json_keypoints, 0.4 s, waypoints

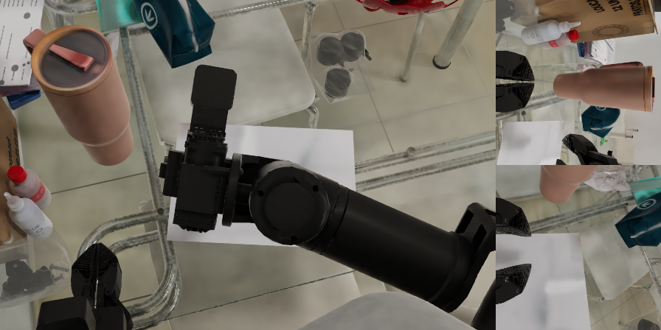R 503 -8 97, 49 -3 -87, -33 -93 -16, 38. L 410 147 114, 91 -7 -41, -8 -100 -1, 0. Camera 140 9 863, 41 -11 -90, -25 -97 0
{"right": {"points": [444.8, -5.0, 202.0, 512.9, 18.8, 101.8, 493.7, -35.2, 92.7]}, "left": {"points": [300.3, 155.0, 163.3, 408.8, 136.8, 114.4, 410.4, 156.7, 114.6]}}

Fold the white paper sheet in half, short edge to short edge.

{"right": {"points": [436.4, 17.8, 201.9, 502.7, 41.3, 101.3, 487.3, -7.8, 93.1]}, "left": {"points": [302.0, 158.6, 172.6, 411.3, 140.2, 125.5, 412.9, 160.2, 125.6]}}
